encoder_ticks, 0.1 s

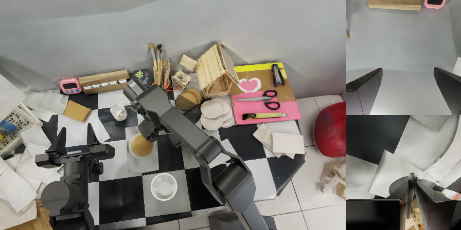R joints 33 135 117 -74 20 -81, 408 -31 48, 17 -30 -94, 90 43 2, 7. L joints 1 75 15 60 1 175, 367 235 182, 100 1 0, -1 100 -9, 66. Camera 149 4 750, 37 -5 -93, -13 -99 0
2429,3579,3377,1206,2275,1123,7,2058,2898,2221,2725,2054,4038,66

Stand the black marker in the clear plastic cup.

2444,3576,3456,1132,2226,1178,0,2058,2898,2221,2725,2054,4038,68
